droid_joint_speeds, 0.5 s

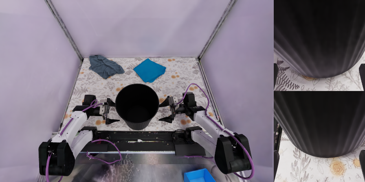R joints 8 57 17 -13 -78 -49, 141 -120 127, -2 99 -16, 100 1 -4, 89. L joints -1 53 21 -40 77 77, 137 145 130, 5 -98 -21, -99 -3 -11, 88. Camera -121 12 859, 50 2 -87, 1 -100 -2

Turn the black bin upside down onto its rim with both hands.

[0.09, 0.17, -0.10, 0.64, -0.02, 0.35, 0.00, -0.01, -0.03, -0.06, 0.20, -0.01, -0.18, 0.00]
